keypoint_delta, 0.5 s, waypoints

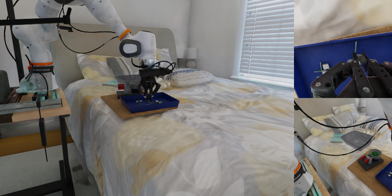R 9 269 985, 3 100 1, -98 3 -21, 15. Camera 344, 0 25 97, 100 0 0

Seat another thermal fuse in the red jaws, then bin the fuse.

R426464550481502500511500507
